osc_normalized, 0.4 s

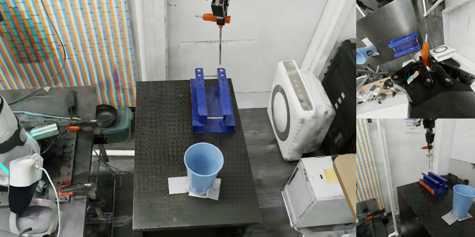R 593 218 272, 8 1 -100, 35 94 4, 19. Camera 437 -536 804, 4 62 -78, 100 -5 1

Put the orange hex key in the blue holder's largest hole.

[0.005, 0.005, -0.018, -0.001, 0.000, -0.002, 1.00]
